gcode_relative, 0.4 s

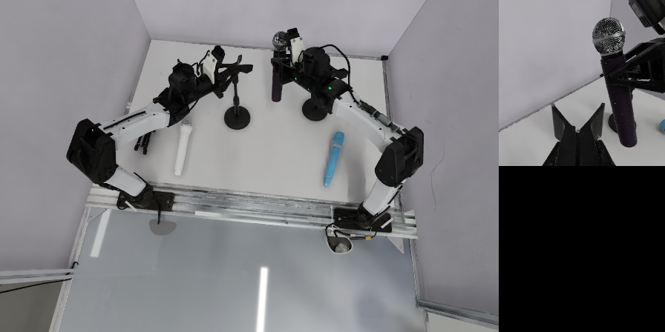R 441 -38 302, 74 58 -33, -56 81 16, 42. L 386 107 302, 69 -72 -9, -72 -70 1, 26. Camera -195 9 986, 35 2 -94, 9 -100 1

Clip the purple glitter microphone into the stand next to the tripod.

T1 G91 G1 X13.7 Y41.2 Z2.5 A2.9 B-6.6 C2.3 S0.0
T2 G91 G1 X0.0 Y0.0 Z0.0 A0.0 B0.0 C0.0 S0.0
